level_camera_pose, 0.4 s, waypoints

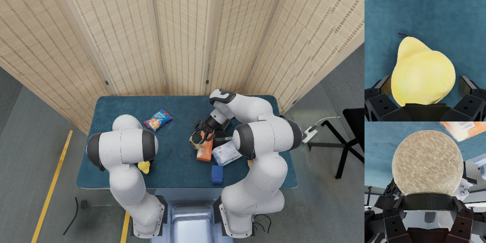R 64 1064 485, -68 50 -53, 62 0 -79, 56. L -274 1213 377, 7 94 -34, -100 7 0, 85. Camera 1242, -2 87 49, 100 2 0
R516766371432550447562500421056 L431803344507594466400507500085

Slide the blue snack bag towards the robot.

R516766371432550447562500421039 L431783355507595469400505493085
